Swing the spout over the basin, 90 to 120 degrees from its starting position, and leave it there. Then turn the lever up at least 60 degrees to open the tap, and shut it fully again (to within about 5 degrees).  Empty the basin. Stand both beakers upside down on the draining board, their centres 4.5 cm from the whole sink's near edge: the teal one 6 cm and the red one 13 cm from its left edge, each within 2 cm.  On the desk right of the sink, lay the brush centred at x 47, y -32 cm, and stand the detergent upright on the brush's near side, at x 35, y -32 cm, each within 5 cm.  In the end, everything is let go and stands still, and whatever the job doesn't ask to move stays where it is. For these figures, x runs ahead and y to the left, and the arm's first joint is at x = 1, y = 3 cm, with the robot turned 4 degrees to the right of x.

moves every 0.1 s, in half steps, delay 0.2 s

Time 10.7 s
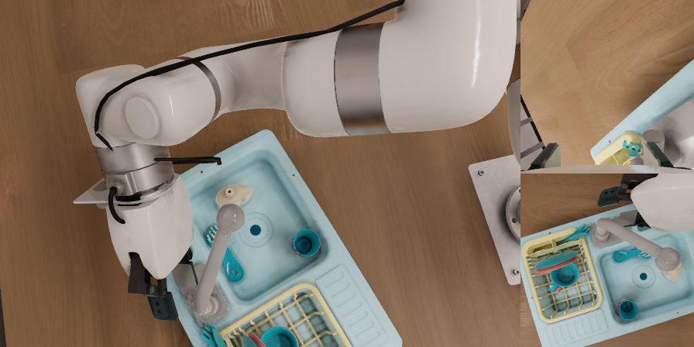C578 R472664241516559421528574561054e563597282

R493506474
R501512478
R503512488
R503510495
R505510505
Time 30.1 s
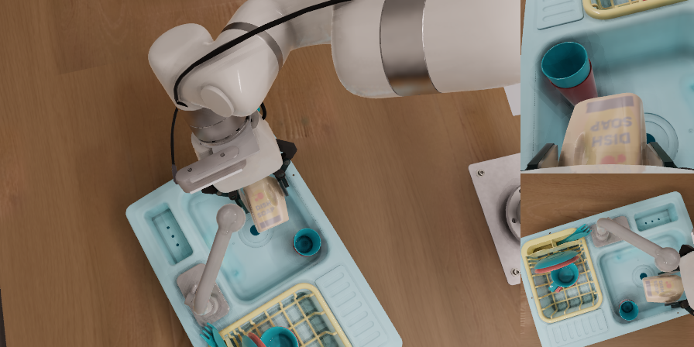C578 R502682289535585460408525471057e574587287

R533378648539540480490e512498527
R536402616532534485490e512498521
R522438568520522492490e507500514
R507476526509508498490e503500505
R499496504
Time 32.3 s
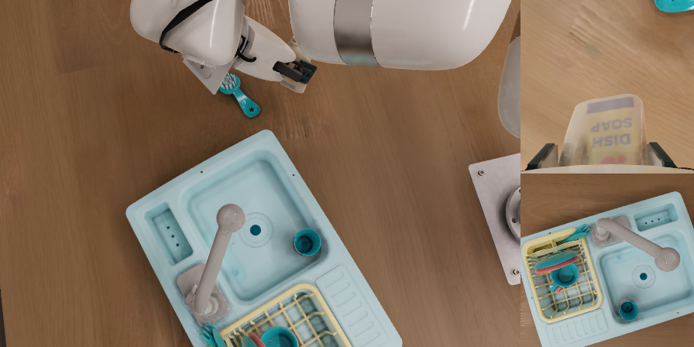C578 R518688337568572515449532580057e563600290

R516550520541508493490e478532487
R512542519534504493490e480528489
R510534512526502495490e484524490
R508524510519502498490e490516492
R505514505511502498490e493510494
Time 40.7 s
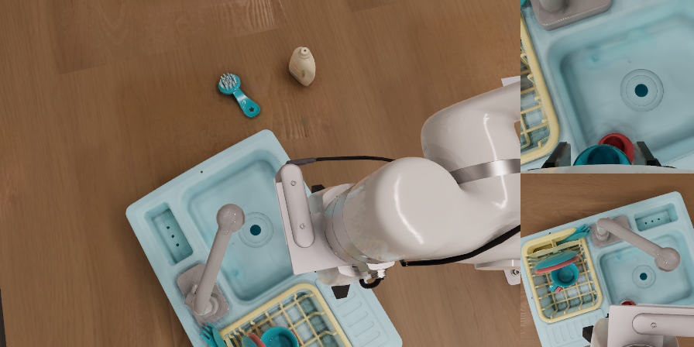C578 R518668258483598497483500599041e627568276

R570526384e519502514
R582528389e519502516
R577524410e515502518
R553516444e510502512
R521506478e503500505
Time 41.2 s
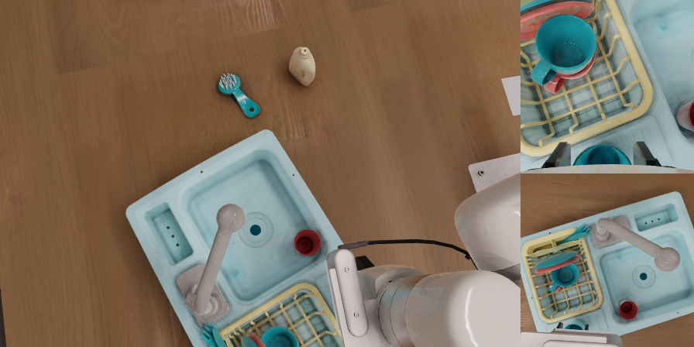C578 R534674233483598497484500599041e630568278

R503500495
hold
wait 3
R500500500500500500514
R500500500500500500511
R500496500500500500508
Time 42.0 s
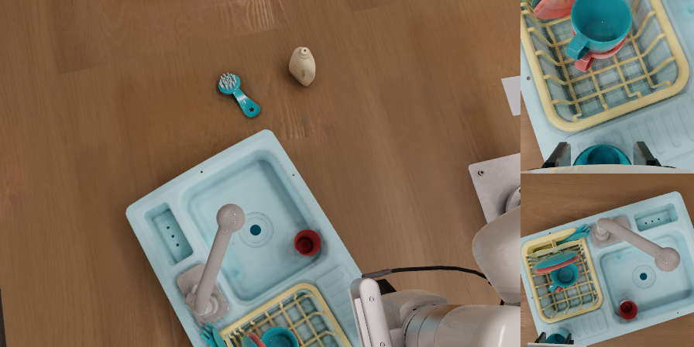C578 R537675230483598497483500598041e631568280

R500492500
R500480500
R500472500
R496468499
R498470500
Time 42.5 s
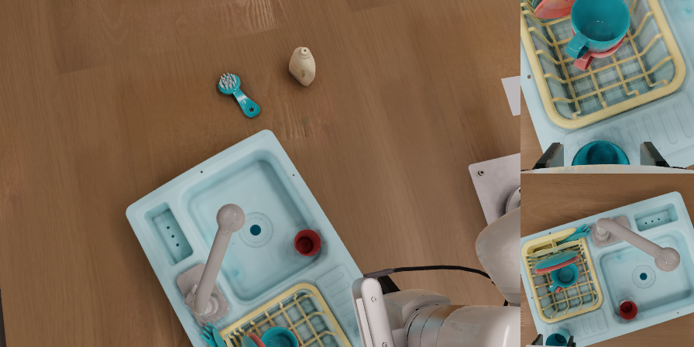C578 R537672230483599498483500598050e633569280

R498482498
R498492498
hold
hold
R491504512e498500498
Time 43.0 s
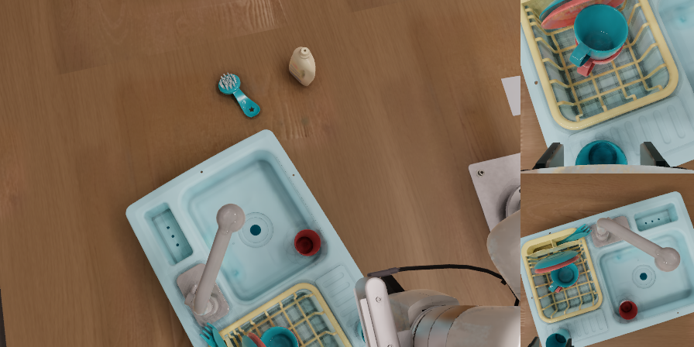C578 R537668230483599497483500598050e634569281

R468516544497498503500e494498489
R444530588495500505500e488496479
R440542624497504505500e483496474
R447542638500506508500e478496477
R464536627503506507500e481498484
R483526586502506502500e486498491
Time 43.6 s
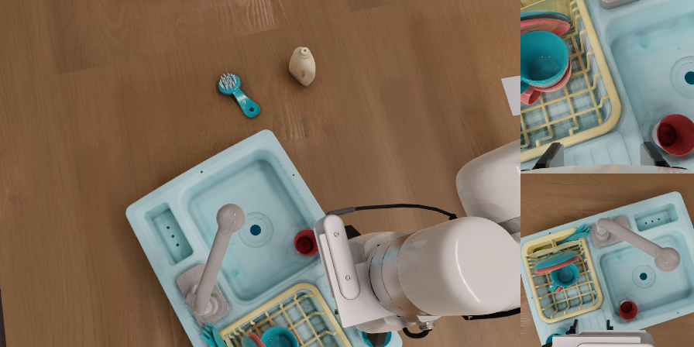C578 R523674253476597494480501598050e632568277

R496514536e493500496
R502506509
hold
hold
hold
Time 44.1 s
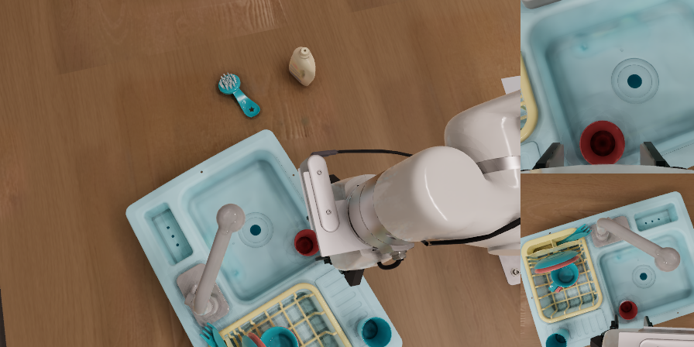C578 R521677264474597495482500598050e627568275

hold
R492516498e480498498
R474552496500500502500e436496492
R470586496e402500489
R486582497e414504491
R498544500e458504497
R500512500
hold
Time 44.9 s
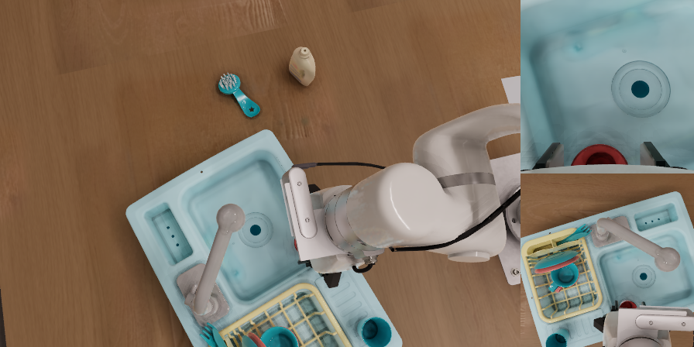C578 R516690263473596495483500598050e615568274

hold
hold
R500500498500500500460
R500500498500500500460
R500500500500500500460
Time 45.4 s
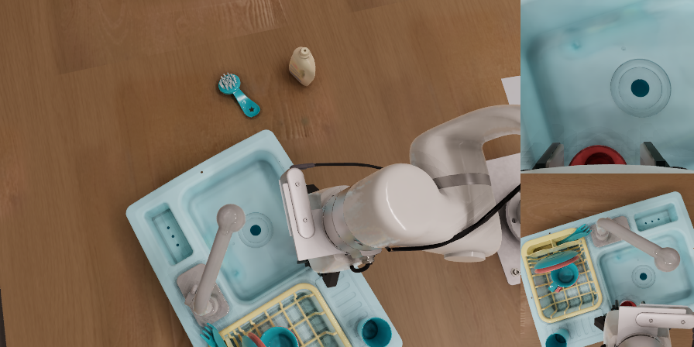C578 R516690263473596495483500598043e614568274

R500500500500500500460
R500500500500500500460
hold
R498486500e510498502
R491454496e530498503
R481414492e554496506
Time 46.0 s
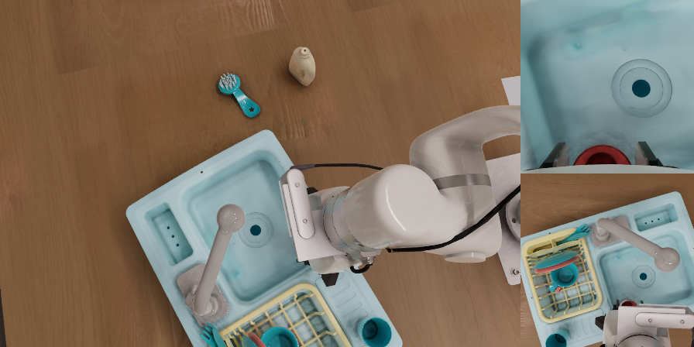C578 R516690263475597495482500598043e616568274

R479388491e566498506
R485390493499500506490e564500508
R489420495499500506490e546502506
R492462498e520502502
R498488502
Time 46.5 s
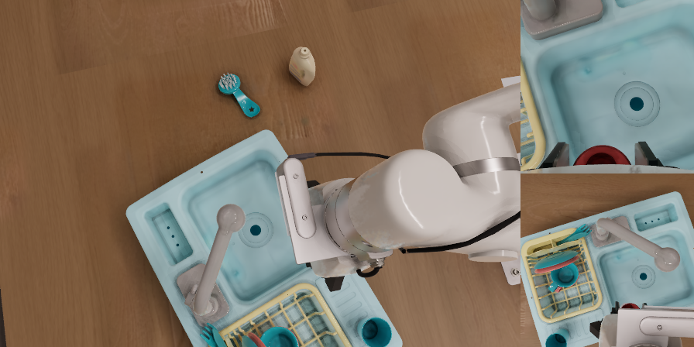C578 R514669261474596495482500598043e626568275

hold
hold
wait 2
R500500498e500500498
R504502493500492500490e503500497
R509504486500484498490e503500495
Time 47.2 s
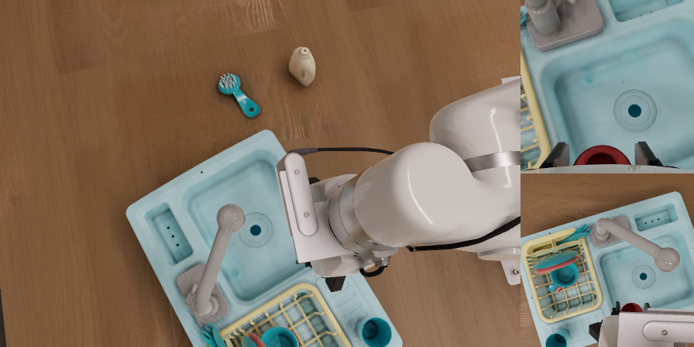C578 R514667261473596495483500598043e628568275

R514506483500480498490e506500493
R515508477500474500490e508500490
R520510474500472500490e509500488
R522512472500468498490e509502486
R523512470500466498490e508502483
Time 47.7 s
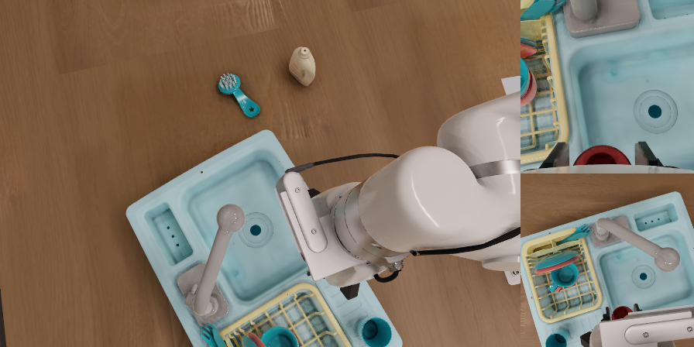C578 R517669256476596489461501592043e629568273

R522512472500468500490e508502483
R522514474502468502490e510502484
R520514476502470502490e508502483
R519514478500474500490e505502485
R516512483500480500490e503502488
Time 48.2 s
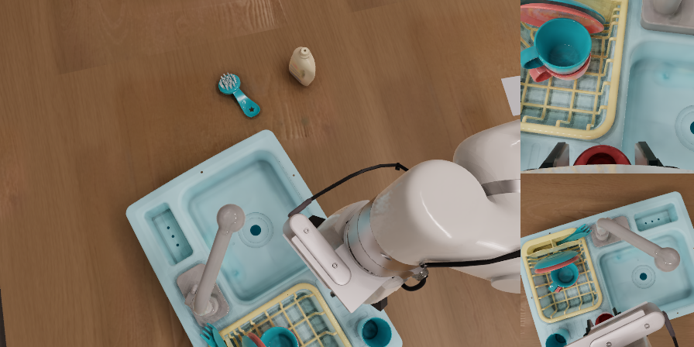C578 R523673249480596482434500575043e631568270

R511508488500484500490e504502491
R508504492500490500490e503500495
R503502497e502500498
hold
hold
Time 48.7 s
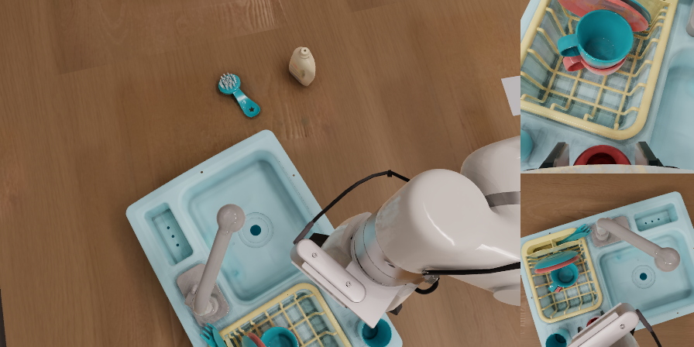C578 R526674246482596480425500567043e632569267

hold
hold
R500500500500500500514
R500500500500500500514
R500500500500502500511
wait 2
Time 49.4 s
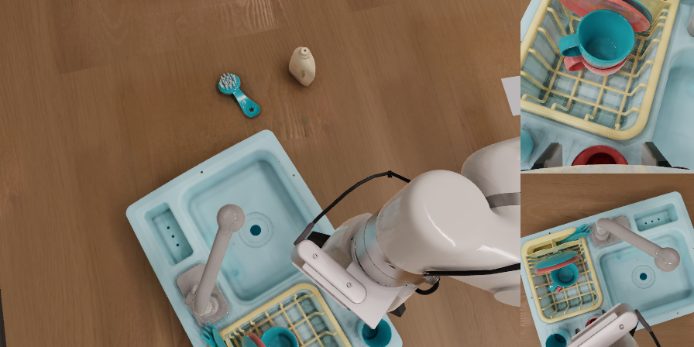C578 R526674246482596480426500567054e632569268

hold
R500502502487500512500
R500506502474500523500
R507512506474502523500
R507512504473502521500
R507510504473502523500
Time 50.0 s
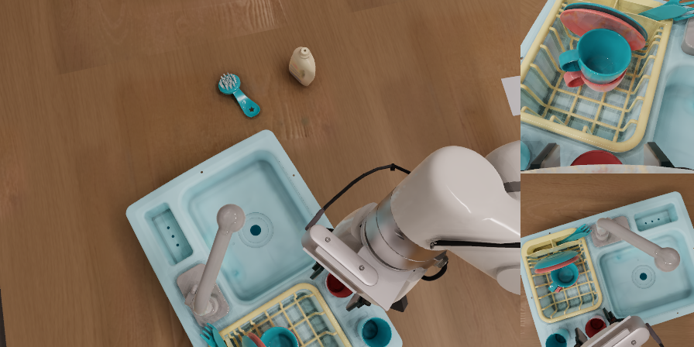C578 R525675246469589466425499566055e635569270

R505510505473502523500
R505510503473502523500
R503508507471502522500
R505510507471502520500
R502512511473504521500
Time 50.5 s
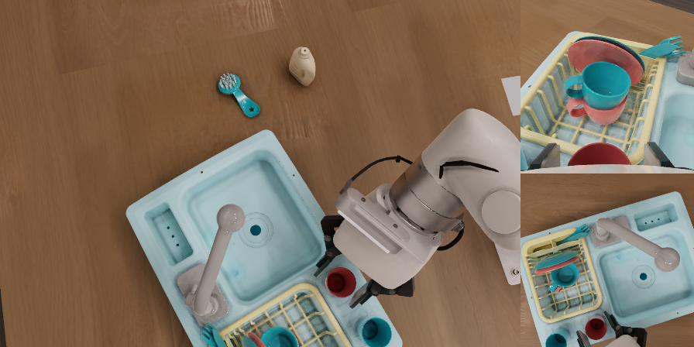C578 R526676245451566444424499565055e634569275

R504514509473504519500
R504514509474504517500
R504512511483504511500
R502514511484504509500
R500508502481502514500
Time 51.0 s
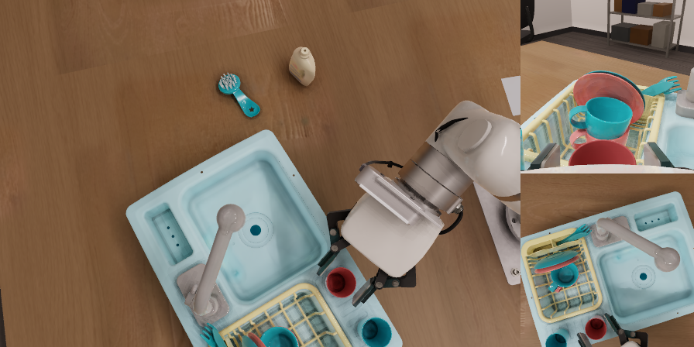C578 R526678246439542432425499566055e625568277

R505516507481502510500
R503516505484502509500
R501516504486502509500
R502516502486500509500
R499514504486502507500
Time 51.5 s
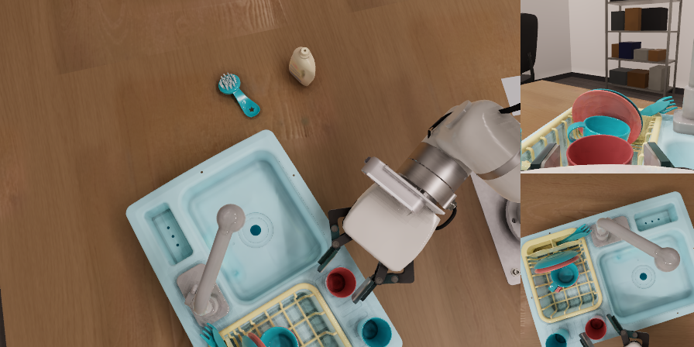C578 R526678246435521427425498566055e611569279

R499514504489502506500
R500512500488500508500
R500514500488500508500
R500516500486500507500
R500512500491500504500
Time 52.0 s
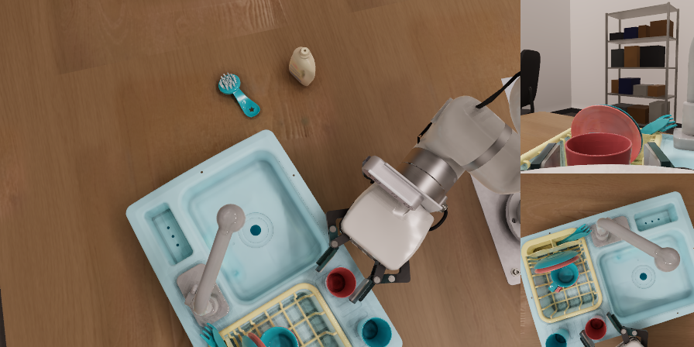C578 R525679246433505426425499567055e596573281

R502512500
hold
hold
hold
R500502500498500500460
R500500500498500500460
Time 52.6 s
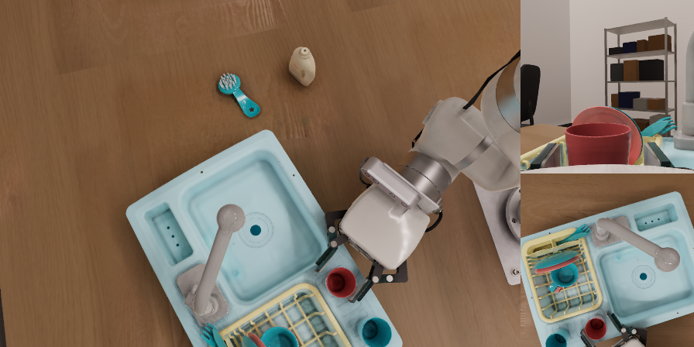C578 R525680246433501425425500567055e589576282

R500500500500500500460
R500500500500500500460
R500490500500500500460
R500480500500500500460
R500470500495500495490
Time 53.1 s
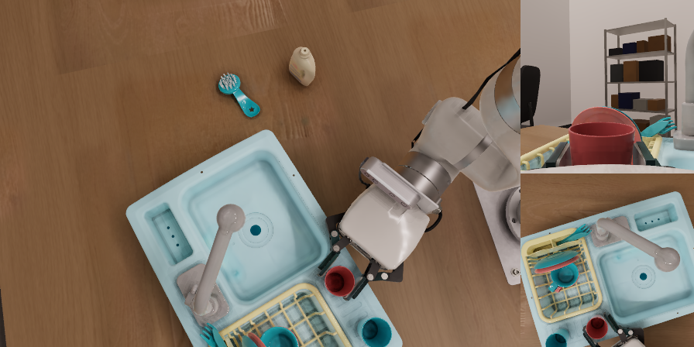C578 R525680246433501426426500567040e590576282

R500468500490500490490
R498466498481500484490
R498466498477500476490
R500468500477500474490
R500464500477500476490
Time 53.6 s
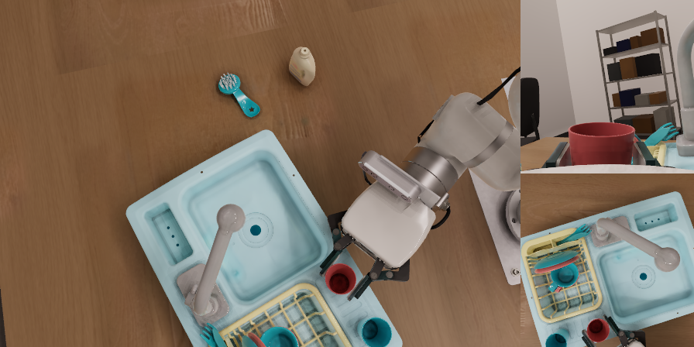C578 R525673246433501426428521565040e599572281

R498478500455500453490
R498490498433500430490
R500498498430500425490
R500500500431500423490
R500500500431500421490
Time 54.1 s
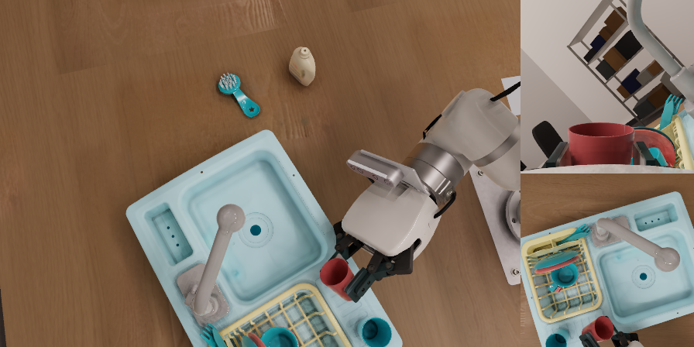C578 R525669246433500425457581539040e605570280

R500500500433500424490
R500498500430500425490
R500498500430500425490
R500500500433500424490
R500500500433500424490
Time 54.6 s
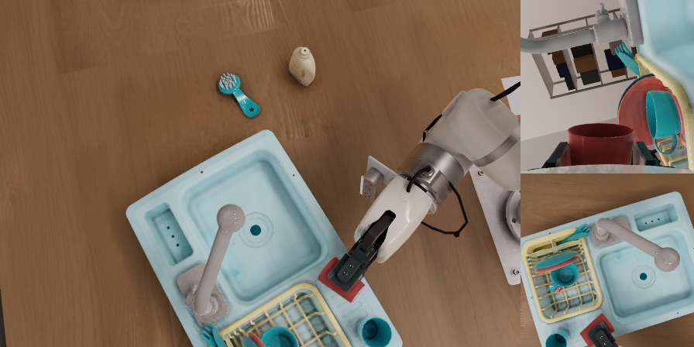C578 R525669246433500426531591472040e605570280

R500498500430500425490
R500498500430500425490
R500500498464500459490
R500500498495500495490
hold
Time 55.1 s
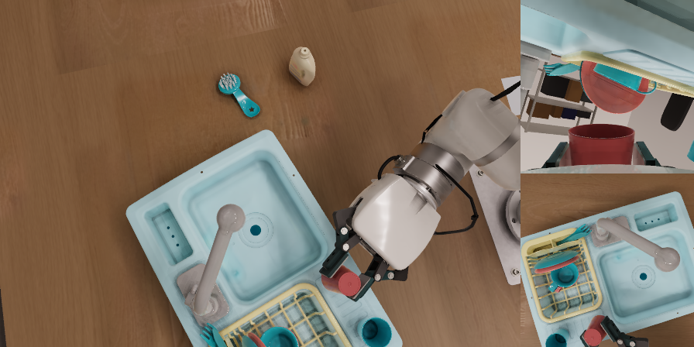C578 R525669246433500426571527435040e605570281

hold
hold
R498512500493500492490e481506504
R498544500480498477490e434520512
R500570500471498465490e399538521
R502568502476500468490e414538518
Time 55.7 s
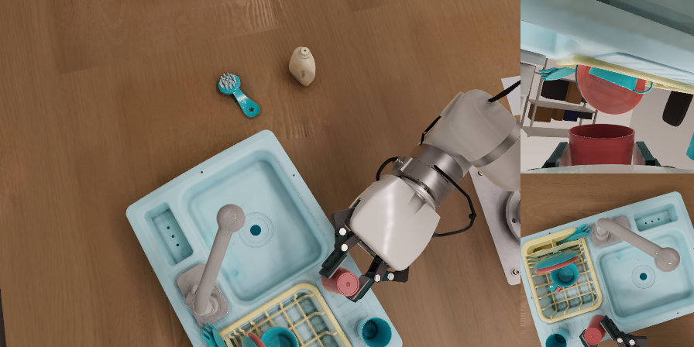C578 R525672245433499425573517434040e601571281

R504536501491502486490e459520509
R502510500
hold
hold
hold
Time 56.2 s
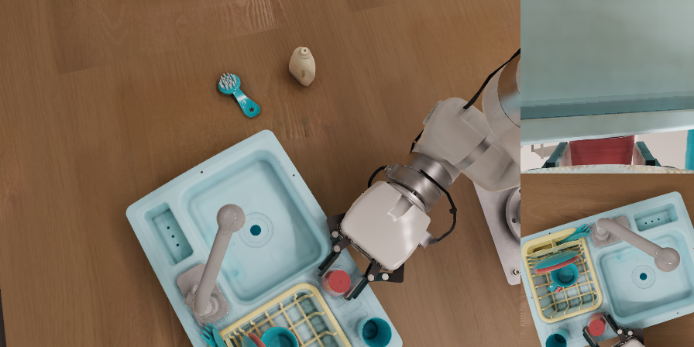C578 R525680246433500426574500433040e590576284

R500500500500500500521
R500500500500500500521
R506500510500500500518
R515500518500500500506
R518500522
R520500519
R522500513500498500500
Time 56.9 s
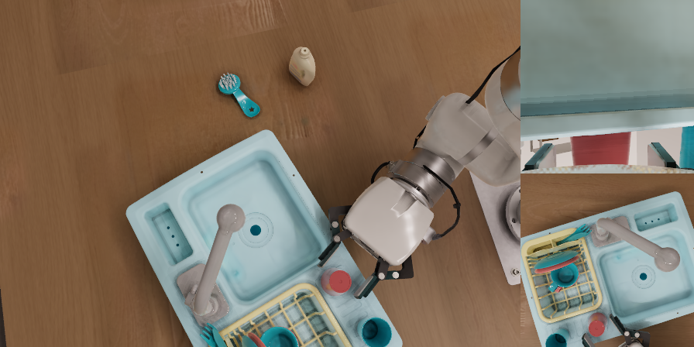C578 R528680248433500425575500433059e590576285

R525500509
R525500506500498500500
R527500500
R522500493498498500500
R523500489498496500500
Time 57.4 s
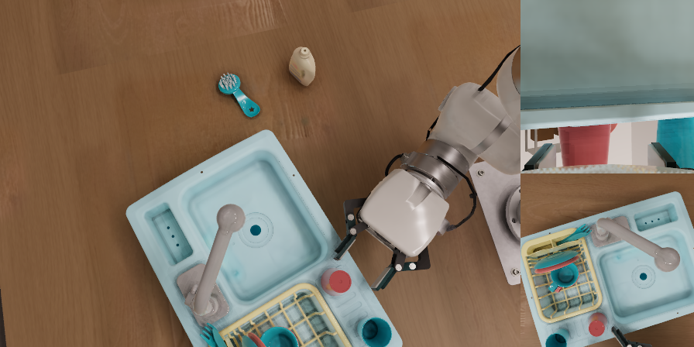C578 R534680250435500424576500435060e591575287

R522502484
R520502484500498500500
R513500487
R513500488
R515500487500496500500
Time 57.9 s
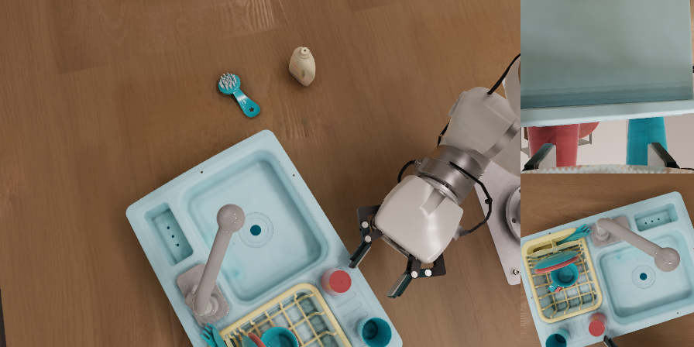C578 R539680246437500423577500437060e592575287

R513498488
R513492488
R518488483500496500500
R518484482
R516484483500496500500
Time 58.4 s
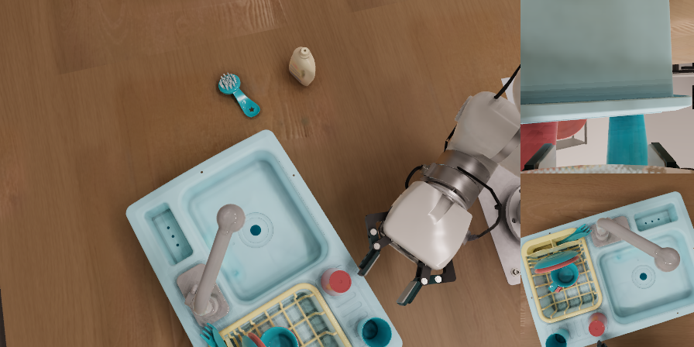C578 R543679243439500421579500439060e595574286

R518484483
R518482483500496502500
R510488490
R503496497
hold
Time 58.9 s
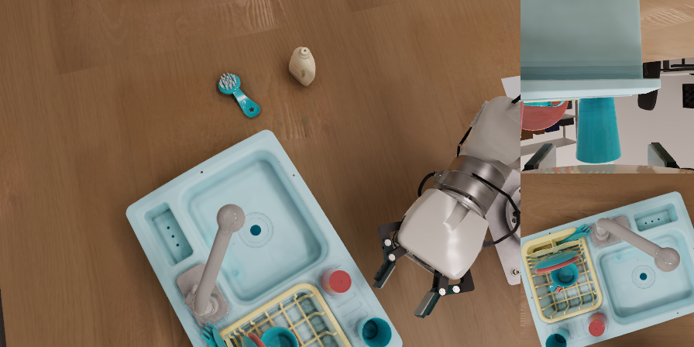C578 R547676240441499419581500441060e601571283

hold
R493502494e495502497
R478510479e477506493
R465518462e458512487
R465524443e451516481
R472522441e455516480
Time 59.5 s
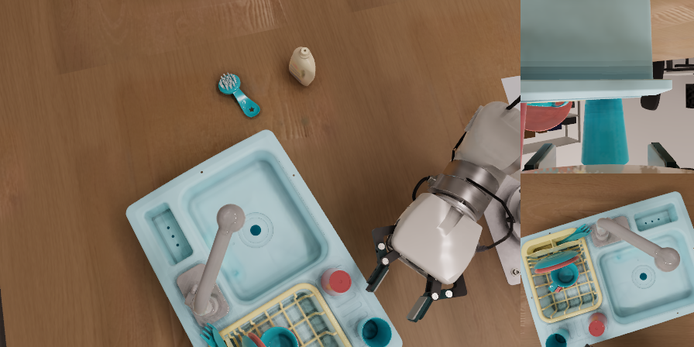C578 R542677236440499420580500440060e598572282

R486516454e471512483
R497508477e490504492
R501502494
hold
hold
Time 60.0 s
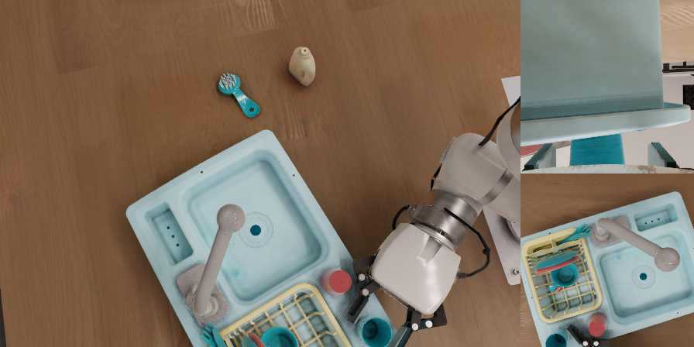C578 R537680228441499419581500441060e590575279

hold
R498500502500500500460
R495500503500500500460
R495500503500500500460
R498498502500500500462
R500490500500500500462
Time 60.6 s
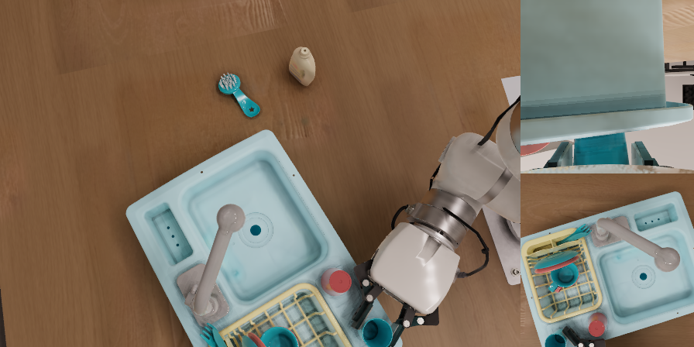C578 R537680228441499419581500441039e591575279

R500480500500500500462
R500472500507500508490
R500468500511500515490
R498466500515500524490
R498468498520500531490
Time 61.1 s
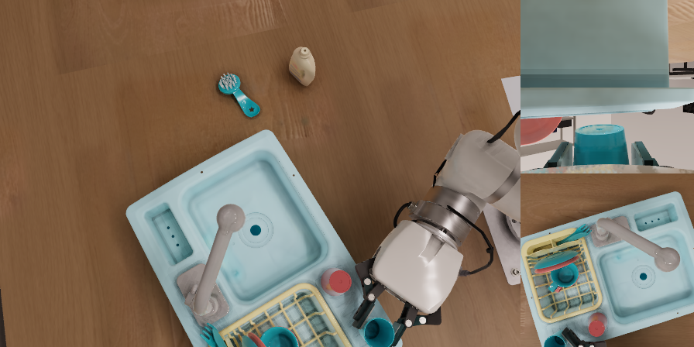C578 R537676229441501419581506441039e599572278

R500468498522500531490
R500468498522500531490
R498478498539500558490
R500492498558498580490
R500500500560500581490
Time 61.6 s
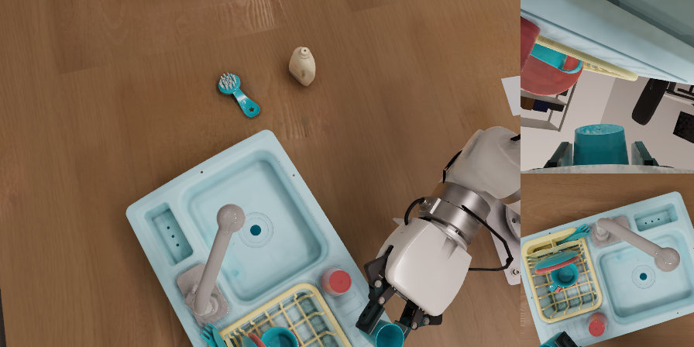C578 R537669228441499419569552449039e610569277

R500498500559500585490
R500500500560500583490
R500502500560500581490
R500500500560500583490
R500500500560500583490
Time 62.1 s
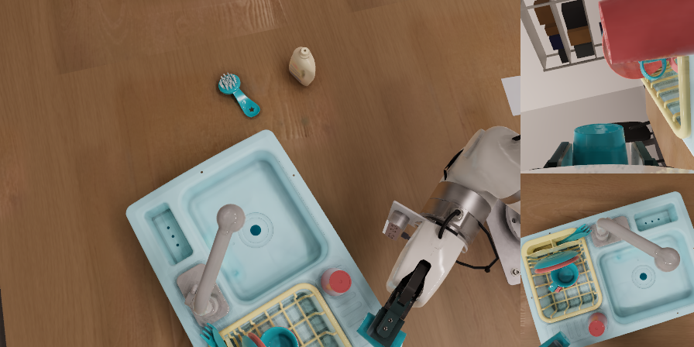C578 R537669228441500419499600500039e611569277

R500502500560500583490
R500500500562500583490
R500500500562500583490
R500498500560500583490
R500500500531500544490
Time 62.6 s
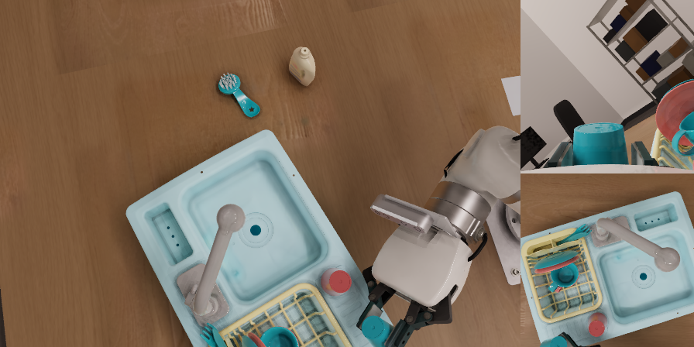C578 R537669228441500419430549551039e611569277

R500500500503500505490
hold
hold
R500506500503500503490e489502502
R498516500508500510490e465506502
R498530500513498517490e437514507
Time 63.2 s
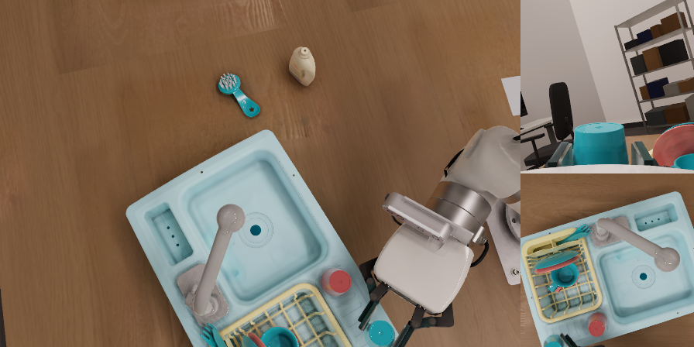C578 R537669228441500419422526557039e608569277

R498546500516500522490e416522508
R500550502514502519490e414528510
R504548501512500513490e428528509
R502532500508500508490e454520504
R500516500e481508502
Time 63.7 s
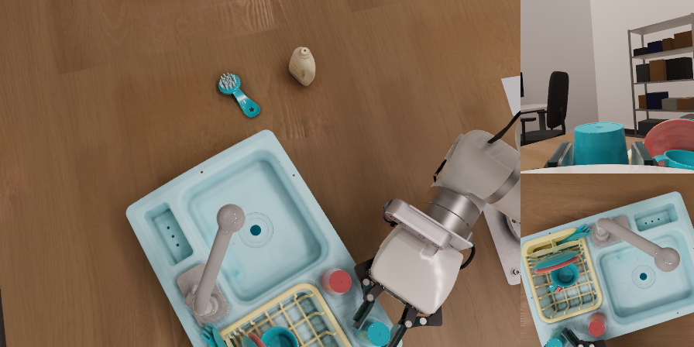C578 R537678228441500419419502559039e595573279

R500504500
hold
hold
hold
R500500500500500500522
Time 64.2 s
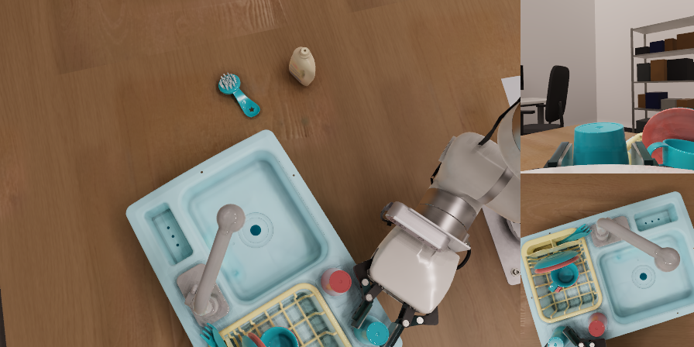C578 R537680228441500419419500559039e591575279

R500498500500500500522
R500498500500500500519
R500500500500500500506
hold
hold
hold
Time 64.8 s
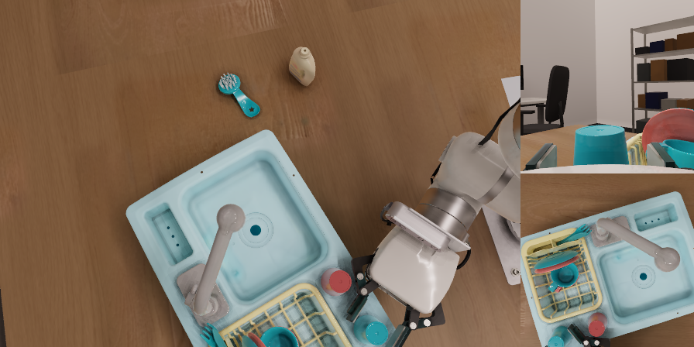C578 R537680228441500419419500559059e592574280

hold
R507498514e507498506
R526492540e520492519
R538488561e533488526
R527488555e528490521
R508494530e514496509
R498498508
hold
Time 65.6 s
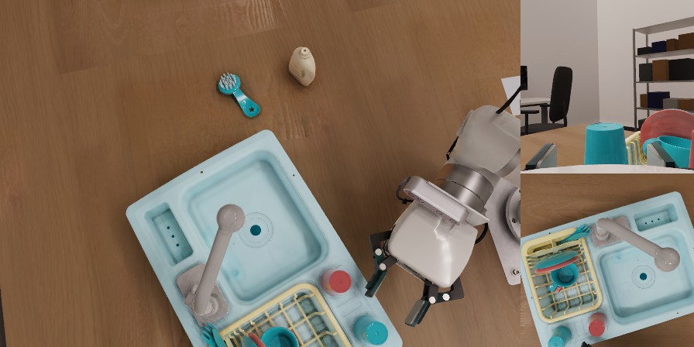C578 R544678238441500419419500559059e596573283

hold
hold
hold
hold
hold
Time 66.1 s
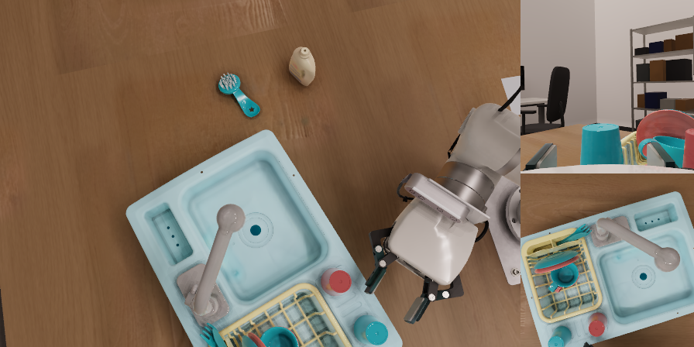C578 R544678238441500419419500559059e596573283

hold
hold
hold
hold
hold
